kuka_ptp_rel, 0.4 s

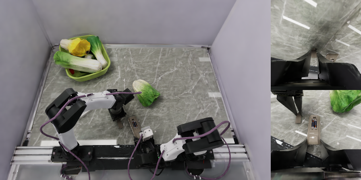R joints 100 100 24 16 68 58, 91 -33 18, 87 37 -32, 39 -92 0, 49. L joints -50 101 56 -42 -11 -72, 191 88 19, 18 9 -98, 40 -92 -1, 22. Camera -191 19 969, 51 -3 -86, -1 -100 3

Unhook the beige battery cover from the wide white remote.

R: GRIP(38.2)
L: PTP_REL {A1 0.13, A2 -0.02, A3 -0.21, A4 0.34, A5 0.04, A6 0.13}
L: GRIP(33.6)
